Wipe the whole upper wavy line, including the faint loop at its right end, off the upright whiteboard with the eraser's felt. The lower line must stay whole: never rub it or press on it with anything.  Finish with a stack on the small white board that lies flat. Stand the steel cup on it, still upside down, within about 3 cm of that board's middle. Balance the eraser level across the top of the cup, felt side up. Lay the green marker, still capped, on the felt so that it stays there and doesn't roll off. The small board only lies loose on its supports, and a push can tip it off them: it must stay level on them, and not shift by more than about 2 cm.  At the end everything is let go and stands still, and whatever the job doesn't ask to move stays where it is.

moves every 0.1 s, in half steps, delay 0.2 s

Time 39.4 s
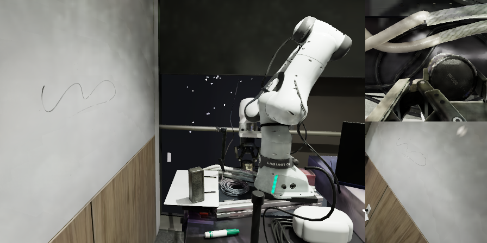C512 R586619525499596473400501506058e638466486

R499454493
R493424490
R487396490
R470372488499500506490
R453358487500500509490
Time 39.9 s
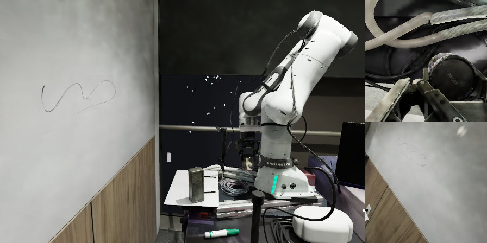C512 R587610527502596473400504506058e639464476

R427372477501496512490
R408388470499494511490
R399416466499494511490
R396438463497494505490
R421462470497496505490
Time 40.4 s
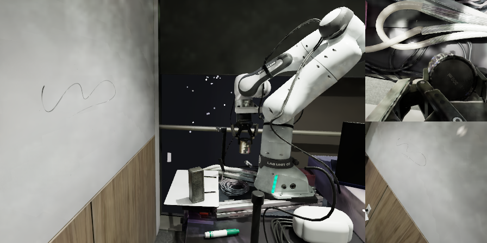C512 R580587525503596474400504503058e646468459

R421472466497494503490e512508545
R418474464495494502490
R408474457495492502490
R400476454496490500490
R401480452496490498490
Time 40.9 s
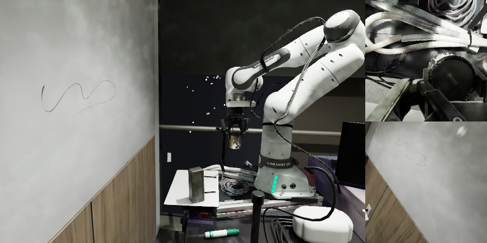C512 R566580520502597474400502498058e648470463

R402486450496490498490
R406492452496488498490
R405500454496488498490
R403504453497488497490
R403508453497490497490
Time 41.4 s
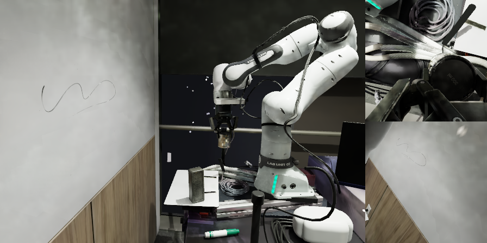C512 R551577512505596474401502489058e645468473

R404512451499490497490
R407516448499490497490
R412522443499490497490
R416524439499490497490
R420528434500490496490
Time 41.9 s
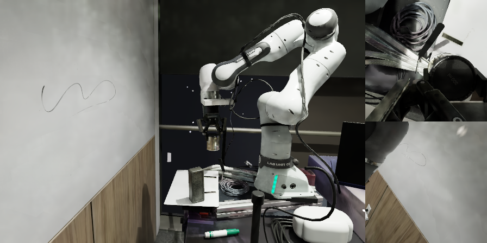C512 R536577502508596473402503480058e634463483

R426532432502490496490
R432536429502492496490
R437540427501492498490
R444544426501492498490
R448546423501494498490
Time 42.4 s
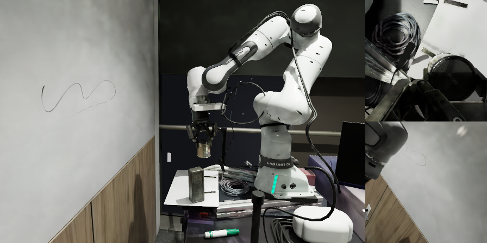C512 R525581490512596473404504471058e620457488

R454550423501494498490
R457554422503494499490
R467544447
R475552460
R479556470502500501490
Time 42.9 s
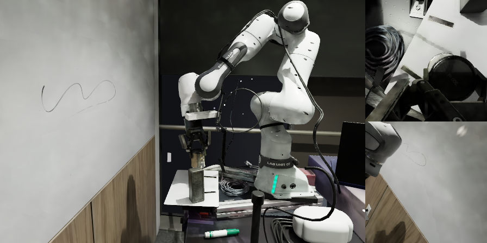C512 R517587475515595474407505464058e605453487

R480558473
R486558483
R489554490
R492548498
R493540501
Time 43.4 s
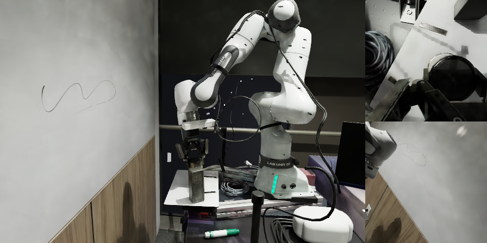C512 R515595469516595474407506463058e593451483

R492536503
R492532503
R492530503
R491528505
R493526506
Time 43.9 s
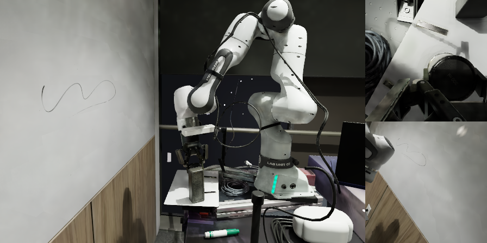C512 R515600469517595474407506463058e585451479

R492522507
R492516507
R490512507
R490510507
R489508506
